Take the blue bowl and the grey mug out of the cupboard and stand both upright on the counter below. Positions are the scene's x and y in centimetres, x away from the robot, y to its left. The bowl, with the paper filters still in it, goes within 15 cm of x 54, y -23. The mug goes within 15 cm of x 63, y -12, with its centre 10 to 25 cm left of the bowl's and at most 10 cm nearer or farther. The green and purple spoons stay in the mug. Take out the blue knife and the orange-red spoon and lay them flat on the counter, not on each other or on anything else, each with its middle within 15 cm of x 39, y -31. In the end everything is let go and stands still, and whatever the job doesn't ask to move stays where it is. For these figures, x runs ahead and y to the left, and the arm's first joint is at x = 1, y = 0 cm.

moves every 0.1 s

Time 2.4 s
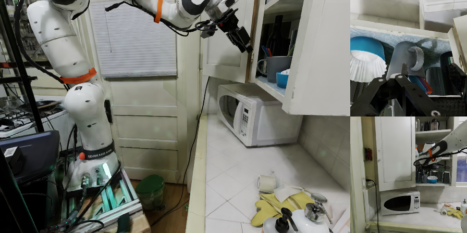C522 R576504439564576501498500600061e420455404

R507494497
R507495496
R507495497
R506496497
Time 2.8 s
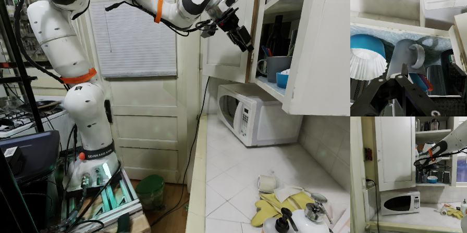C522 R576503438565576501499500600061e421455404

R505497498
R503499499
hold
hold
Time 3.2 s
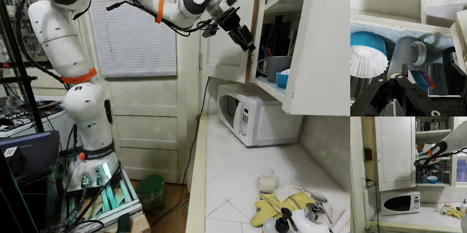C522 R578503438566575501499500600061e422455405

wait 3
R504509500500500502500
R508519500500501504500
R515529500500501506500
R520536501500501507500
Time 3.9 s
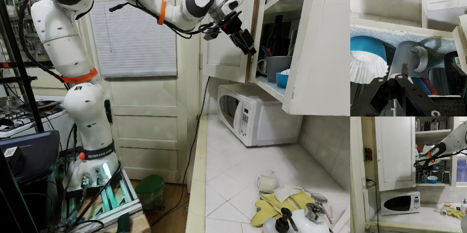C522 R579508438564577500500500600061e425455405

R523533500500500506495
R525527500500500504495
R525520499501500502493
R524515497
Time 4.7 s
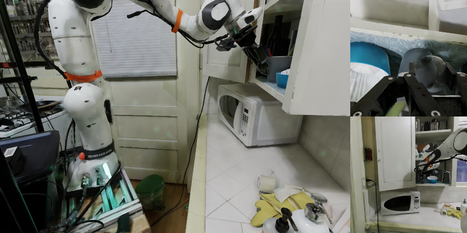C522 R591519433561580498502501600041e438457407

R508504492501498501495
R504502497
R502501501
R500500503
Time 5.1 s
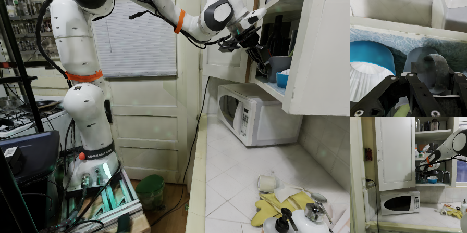C522 R593520431560580498502502600038e439458407

R500500503
R500500503
R500500502
hold
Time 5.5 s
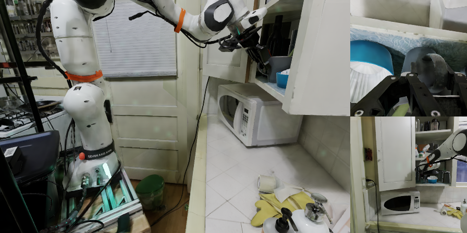C522 R593520431560580500500500600038e439458407

hold
hold
hold
hold
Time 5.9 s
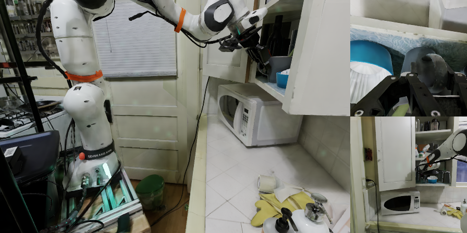C522 R593520431560580500500500600038e439458407

R499500500500500500462
R499500500500500500462
R499500500500500500465
R499500500500500500475
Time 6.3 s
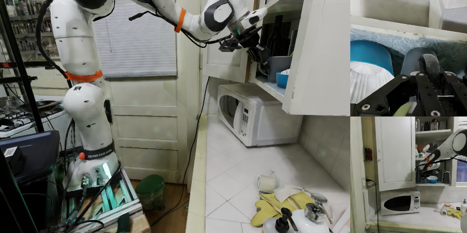C522 R593520431560580500500500600016e439458407

R499500500500500500484
R499500500500500500486
R499500500500500500486
R499500500500500500486
R495494500
R490488499
R474487496
R457486494
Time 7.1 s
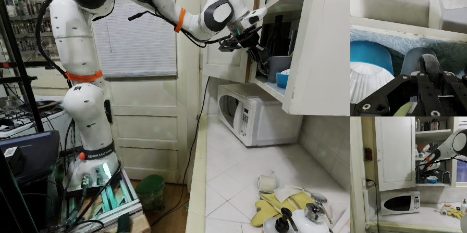C522 R592520431560580500500500600015e438457407

R441486491
R430485490
R425486489
R423487489
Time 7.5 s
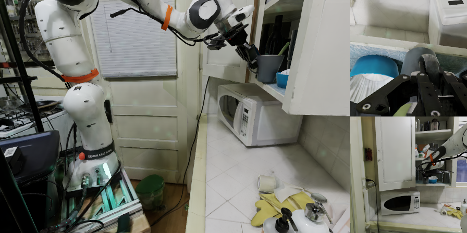C522 R578518428559580500500500600015e425455404

R423491495500502499490
R424495501500503499490
R434507521499510499490
R445517538499515498490
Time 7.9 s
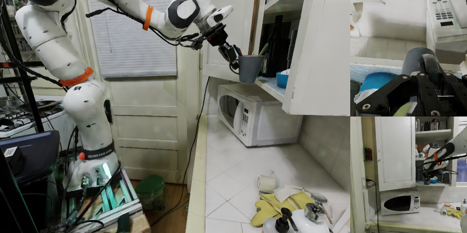C522 R560519431559581499503498600015e409456403

R459528550498520498490
R471536554498521498490
R481544547497520498490
R489549539497519497490
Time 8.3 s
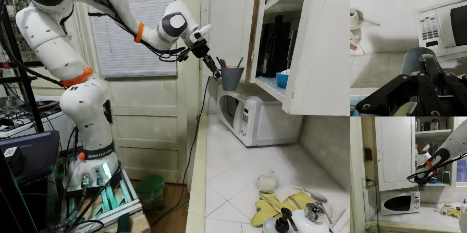C522 R549532450557581489520499598015e407457410

R495557529498516497490
R498562523498513497490
R501566518499510497490
R503568517500507497490
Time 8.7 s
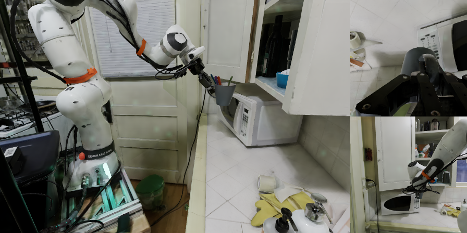C522 R546552458555581480532502595015e416456415

R503569518501506497490
R503570519501505497490
R503570521501505497490
R504570523502504497490
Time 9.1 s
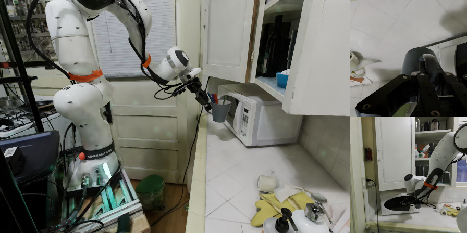C522 R544576462554581477536502593015e433458416

R506569524501505497490
R508568524501505497490
R510557521501505497490
R511546519501504496490
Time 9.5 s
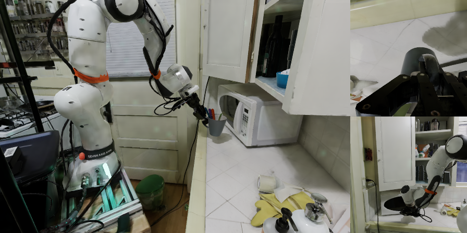C522 R542597467552582476540502592015e454464414

R512532513500503496490
R513521508500502495490
R513515506499501494490
R512512504499500494490
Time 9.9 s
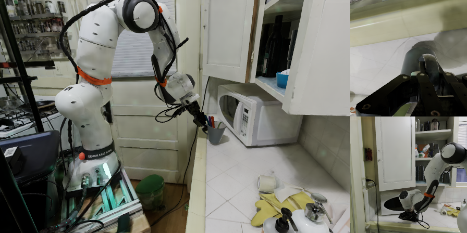C522 R542607469550583476542501591015e465470414

R511511503499500494490
R510510503499500494490
R510504502499500494490
R509501502499500495490
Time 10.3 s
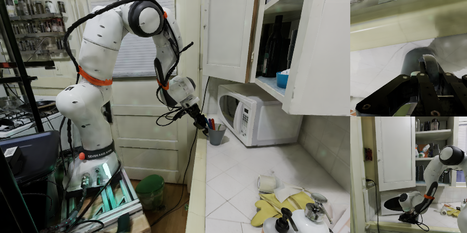C522 R543611469552582475542501591015e469472415

R507500501499500495490
R507499500499500496490
R506499500499500496490
R506499500499500496490
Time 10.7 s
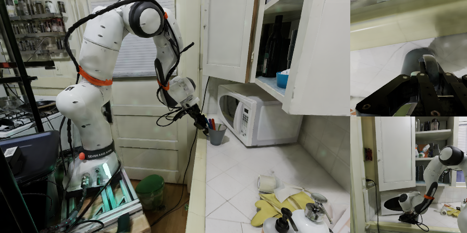C522 R544611469553581475542501591015e469473415

R505499500499500496490
R504498500
R502498500
R501498500
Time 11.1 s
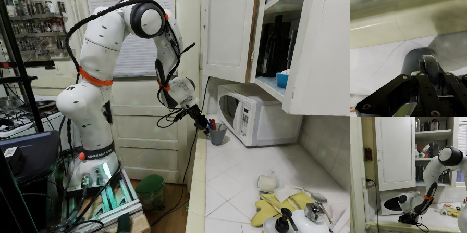C522 R545611470555580475542500591015e469473416

R501497500
R501497500
R501497500500500500526
R500497500500500500526
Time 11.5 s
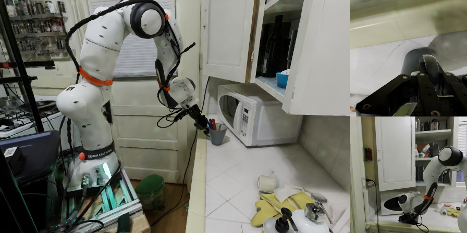C522 R545611469555580475542500591020e469473416

R500497500500500500525
R498499500500500501516
R496500499500500501507
R496501499
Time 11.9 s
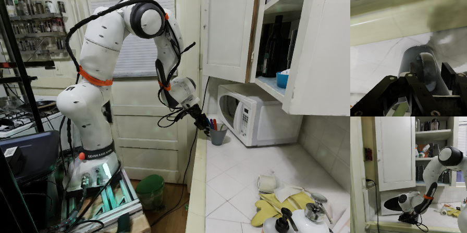C522 R546610470555579475542500591041e469473416

R490492502
R484483505
R476471508
R470461509
R469443507
